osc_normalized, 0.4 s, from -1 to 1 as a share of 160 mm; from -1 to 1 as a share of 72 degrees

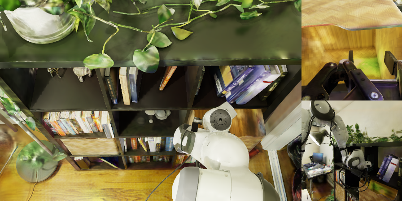R 545 -157 330, 33 -10 -94, 21 98 -3, 54. Camera 76 118 1518, 45 -2 -89, -5 -100 0

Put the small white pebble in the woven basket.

[0.064, 0.557, 0.175, 0.023, 0.025, 0.114, -0.01]
